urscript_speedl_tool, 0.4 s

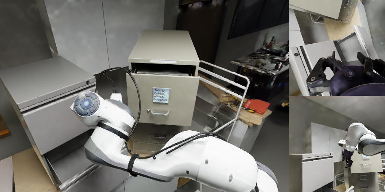R -193 533 603, -12 76 63, 16 64 -75, 75. Camera 1116, 0 54 84, 100 0 0

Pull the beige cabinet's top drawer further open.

speedl(in_tool([0.130, -0.177, -0.070, -0.07, 0.11, 0.17]), a=5)
rq_move(35)
